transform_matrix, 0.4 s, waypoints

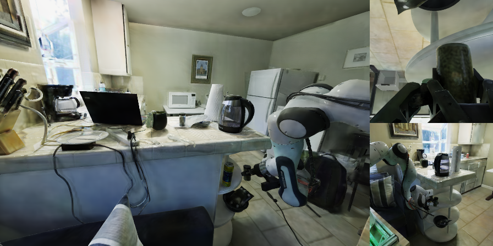R 592 -127 -254, 72 -13 -68, 19 98 1, 43. Camera 134 617 293, 82 -49 -28, -50 -86 4
matrix: -0.667 0.189 0.720 0.592 0.133 0.982 -0.133 -0.127 -0.733 0.007 -0.681 -0.254; gripper: 0.043

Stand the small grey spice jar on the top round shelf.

matrix: -0.562 0.177 0.808 0.655 0.102 0.984 -0.144 -0.143 -0.821 0.001 -0.571 -0.265; gripper: 0.003
